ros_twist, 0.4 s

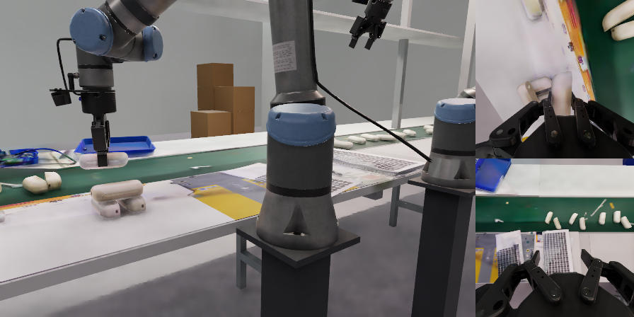R 376 -359 415, 45 0 -89, 2 -100 1, 87. L 423 537 105, 0 0 -100, 94 -33 0, 39. Camera -425 738 275, 80 -56 -20, -58 -82 0

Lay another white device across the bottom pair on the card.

right_twist: {linear: {x: 0.000, y: 0.000, z: 0.000}, angular: {x: 0.00, y: 0.00, z: 0.00}}
right_gripper: {position: 0.088}
left_twist: {linear: {x: -0.082, y: -0.008, z: -0.007}, angular: {x: 0.00, y: 0.00, z: 0.61}}
left_gripper: {position: 0.000}
